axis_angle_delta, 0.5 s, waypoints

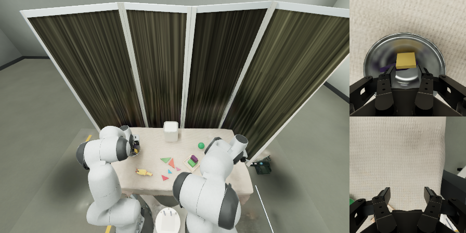R 325 -423 193, 0 1 -100, -100 3 0, 61. L 508 345 45, 0 0 -100, -96 -27 0, 41. Camera -110 -56 1147, 69 2 -72, 2 -100 0

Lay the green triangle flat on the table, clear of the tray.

right position: 0.0 0.0 0.0
left position: -0.6 -2.3 3.6; rotation: -0.34 -0.07 -0.94 0.5; gripper: 4.2
